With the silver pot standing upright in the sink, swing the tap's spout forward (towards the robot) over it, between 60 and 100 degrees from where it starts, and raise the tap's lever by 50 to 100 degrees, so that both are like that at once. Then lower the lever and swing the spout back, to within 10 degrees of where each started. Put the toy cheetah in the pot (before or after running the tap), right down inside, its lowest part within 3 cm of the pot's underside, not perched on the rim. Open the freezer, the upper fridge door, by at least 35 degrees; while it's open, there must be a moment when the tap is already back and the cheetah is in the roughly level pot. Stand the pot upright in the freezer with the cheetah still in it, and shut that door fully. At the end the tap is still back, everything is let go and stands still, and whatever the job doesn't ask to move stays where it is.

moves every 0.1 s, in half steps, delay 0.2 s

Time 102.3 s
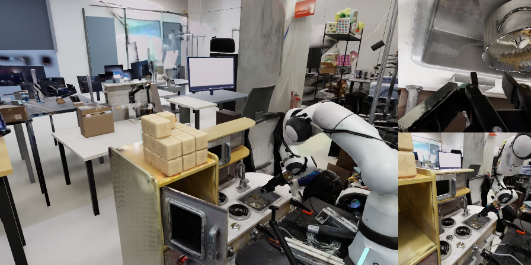C519 R595703576436569532456501410036e612567484

R503498506
R505498503
R505498503
R504500501
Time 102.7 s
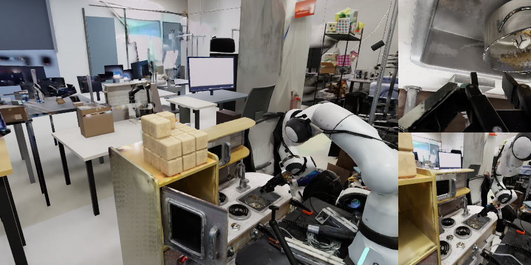C519 R595703577435569532456501410036e612568484

hold
hold
hold
hold
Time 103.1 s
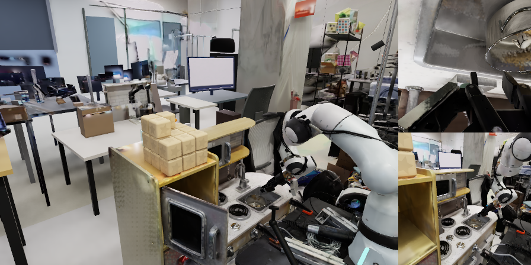C519 R595703577435570531456500410036e611568484

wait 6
R500520502
R500542502
R497558505
R491566510
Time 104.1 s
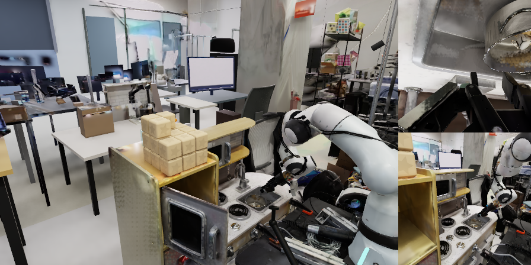C519 R595704577436570531457500410036e611570484

R485562517
R480554524
R480542526505504503500
R482534527504506501500
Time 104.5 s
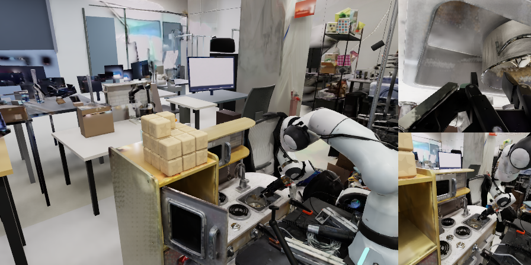C519 R594712576436571529459499409036e611576484

R490524526504506501500
R494518523504506501500
R497510521504508501500
R501506518504508501500
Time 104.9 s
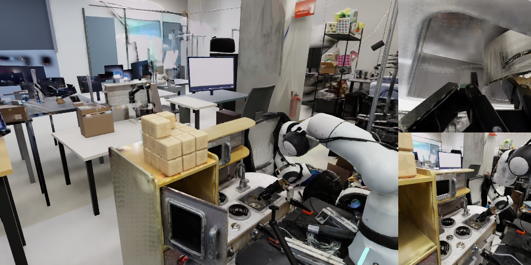C519 R591717577435571528459499409036e611582484

R503502516504508501500
R502502514502506502500
R502500514502506502500
R502502512502506502500
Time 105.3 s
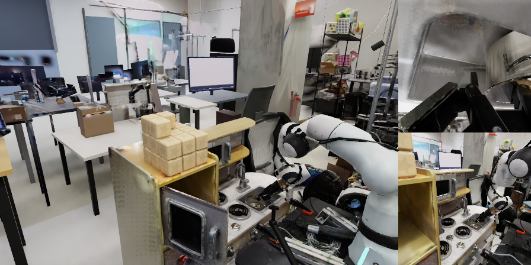C519 R591718578436571529459500409036e611583485

R502502510502506502500
R501502506
hold
hold
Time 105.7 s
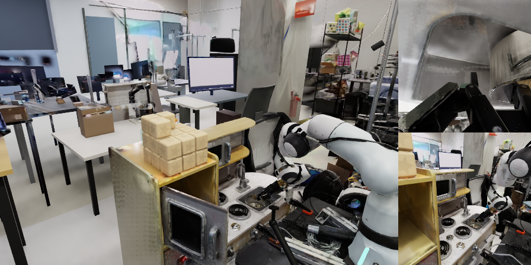C519 R591718579436570531456500410036e612583485

hold
hold
hold
hold
R500500498502498500464
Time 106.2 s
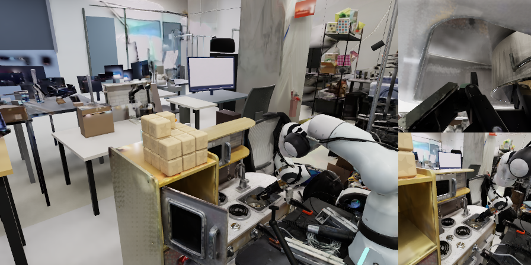C519 R591718580436570531456500410036e612583485

R500500498502500500464
R500500498500500500467
R500500498500500500477
R502500498500500500488
